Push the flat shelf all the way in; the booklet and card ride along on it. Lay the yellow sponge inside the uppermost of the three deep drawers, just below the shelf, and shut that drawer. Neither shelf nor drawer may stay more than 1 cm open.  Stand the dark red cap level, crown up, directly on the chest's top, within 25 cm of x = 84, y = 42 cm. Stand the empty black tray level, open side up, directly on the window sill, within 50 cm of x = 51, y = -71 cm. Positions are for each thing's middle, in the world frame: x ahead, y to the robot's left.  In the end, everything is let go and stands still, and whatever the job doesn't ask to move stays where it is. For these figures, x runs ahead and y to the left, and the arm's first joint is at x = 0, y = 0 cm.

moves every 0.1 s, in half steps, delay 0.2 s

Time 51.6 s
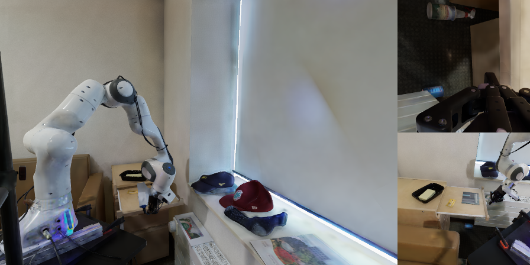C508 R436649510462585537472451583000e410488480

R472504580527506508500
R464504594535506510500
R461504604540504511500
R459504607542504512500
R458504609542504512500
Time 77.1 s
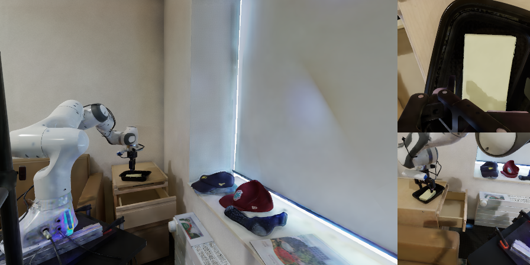C508 R379630614499600499484501599085e359517507

R501502507
R501502507
R501502507
R501502507
R501502507
R501502507
R501502507
R502504505
R500504504
R501504503
R501504503
hold
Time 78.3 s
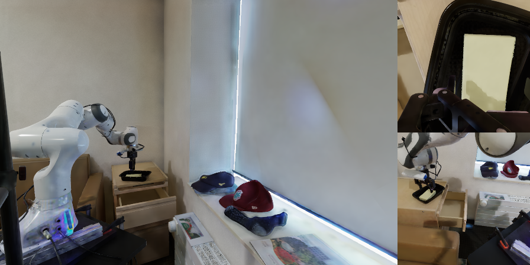C508 R379629615499600499484501599085e359517507

hold
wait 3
R504516500
R507528499501502498500
R509530500
R508534502
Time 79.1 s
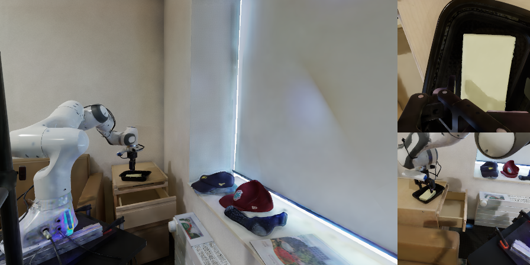C508 R380631615499600499484501599085e359518507

R507530504
R504526505
R503520506
R503518506
R503518506
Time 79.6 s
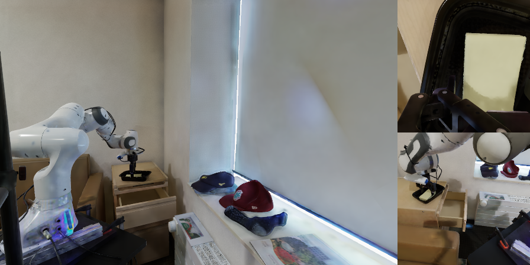C508 R380637615500600499484501599085e359522508

R503518506
R503518504
R503514504
R501508503
R500504504
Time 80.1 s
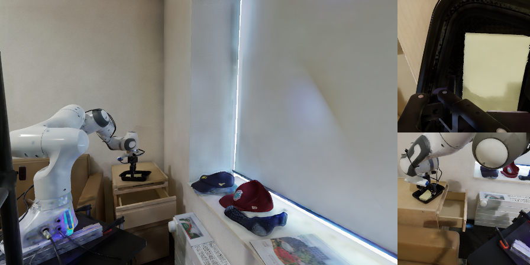C508 R381640615500600499484501599085e360524508

R500500504
R500500504
hold
hold
hold
hold
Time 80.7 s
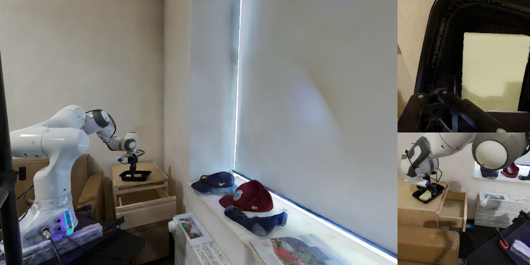C508 R381640615500600499484501599085e360525508

hold
hold
hold
hold
R501498498501500498460
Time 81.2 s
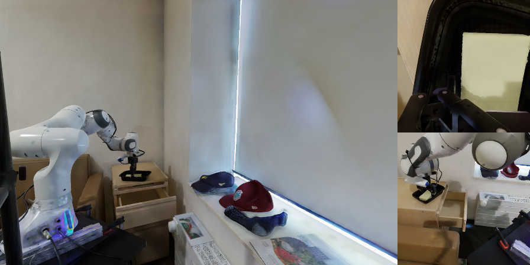C508 R381640615500600500484500599085e360525508

R503498499501500498460
R501500498501500498460
R500500496499500497460
R500500496498500499460
R500500496498500499460
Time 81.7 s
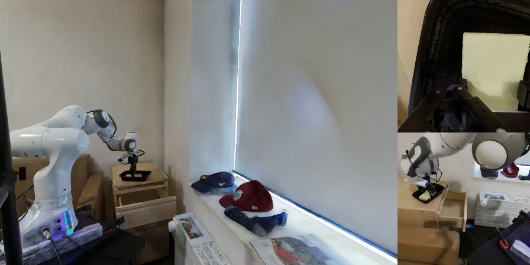C508 R381640616500600500484500599057e360525508

R500500496498500499460
R500500496498500499460
R500500496
R500500496
R500500496
R500500496
R500476496
R500452496
R501424494
R503400490498498499490
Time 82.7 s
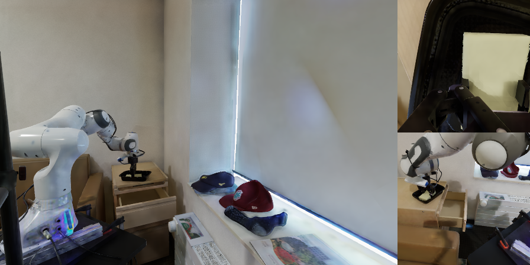C508 R381640616500600501485499599057e360523508

R511394476498484499490
R516398463498472499490
R523428446496458500490
R529454436496450500490
R531474432496444500490
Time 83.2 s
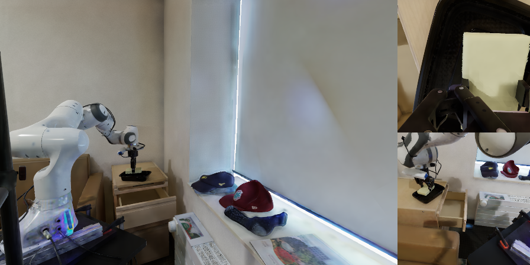C508 R382625616501600502475499597057e359515506

R531484435497442501490e515426474
R528486440499440502490e519428474
R524486445501440503490
R525482447503440504490
R526480448504440505490
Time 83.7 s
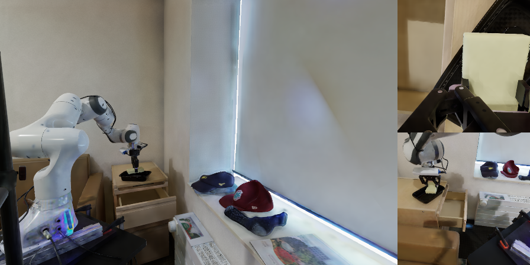C508 R388624606502600498444503583057e360505503

R529480448504440505490
R529478448503440504490
R529478448503440504490
R530478450503440504490
R529480452504440505490
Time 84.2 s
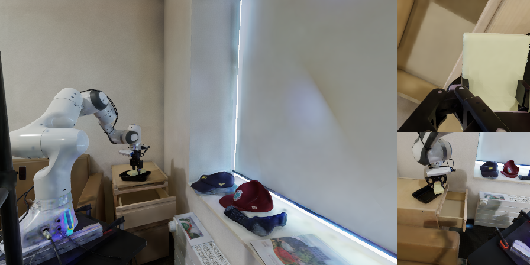C508 R394624597502600498419503558057e363498500

R531480453504440505490
R532480451505440503490
R532478451503440502490
R532478451503440502490
R531478453503440502490
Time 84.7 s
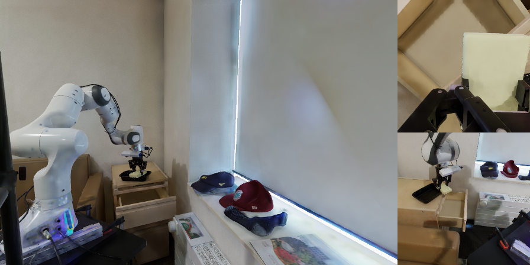C508 R399624589501600498403502526057e368492497

R532478454505440503490
R534480455505440503490
R534480455505440503490
R534480455505440503490
R534494455506442501490
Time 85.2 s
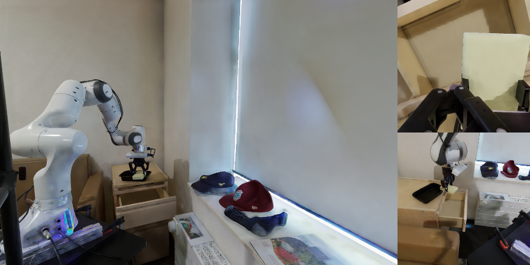C508 R405624580501600498400501490057e373487493

R533508457506444501490
R527536467504458500490
R521558479504470500490
R515574494504482500490
R513588505505488498490
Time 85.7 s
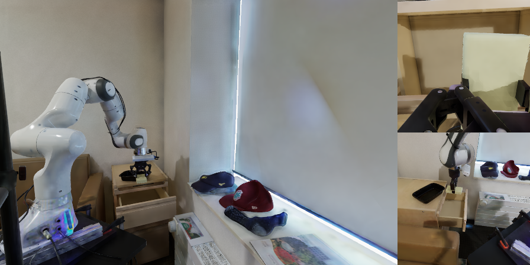C508 R409629572500600498408499462057e377486492

R514594512505492498490
R515598518505494498490e533570539
R519596524506496501490e533576539
R521596528506498501490
R525596530507500499490
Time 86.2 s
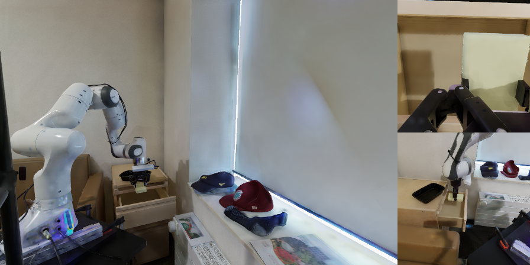C508 R407646569500600497409499458057e380494497

R522598530507498499490
R518600530507498499490
R518600530506498501490
R518600530506498501490
R519598531506500501490
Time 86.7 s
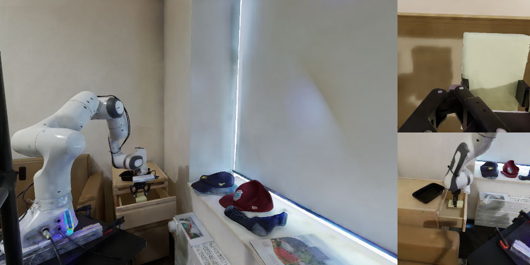C508 R408663569501600497409499458057e382507503

R520572530507500499490
R520566530509500500490
R518556530509500500490
R518552529508500502490
R517540528506500501490
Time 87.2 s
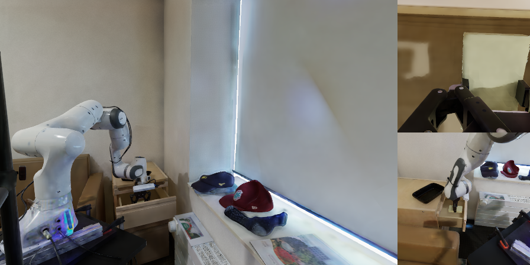C508 R408677569501600497410500457057e384520506

R518536526506500501490
R518530526506500501490
R517528523506500501490
R515522522506500501490
R516520520506500501490
